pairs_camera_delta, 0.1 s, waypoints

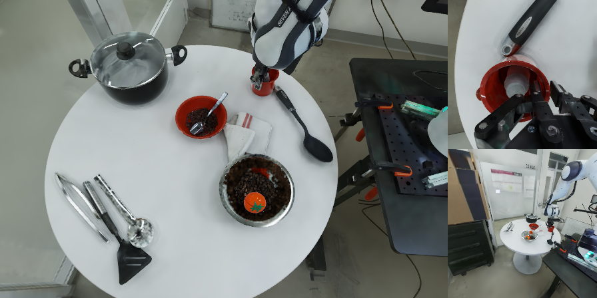R 119 -217 839, 0 45 89, -49 78 -39, 17. Camera 718, 0 -45 -89

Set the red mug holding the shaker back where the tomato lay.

rotation rx=-0.1 ry=+0.2 rz=+0.3 grip=-17
